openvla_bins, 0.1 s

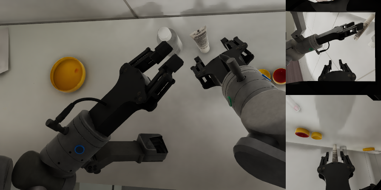R 116 -68 678, -14 -41 90, -81 57 14, 45. L 35 -51 555, 71 -68 -20, -33 -57 76, 29. Camera 701, -27 -22 -94

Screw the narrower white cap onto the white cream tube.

129 130 126 128 128 128 161 128 128 128 128 128 128 104
